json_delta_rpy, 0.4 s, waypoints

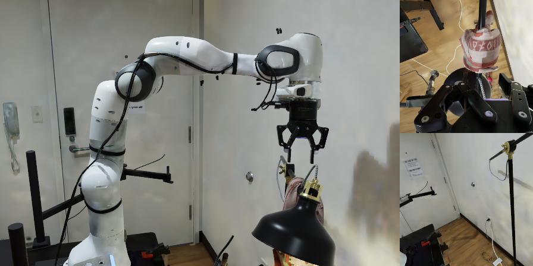R 530 -290 487, -10 -20 -97, 92 -40 -1, 58. Camera -24 -1216 850, 26 93 -26, 96 -27 0

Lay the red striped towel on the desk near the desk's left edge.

{"arm": {"position": {"x": -7.4, "y": -21.2, "z": -17.0}, "rotation": {"roll": -1.4, "pitch": 0.3, "yaw": 0.3}}}
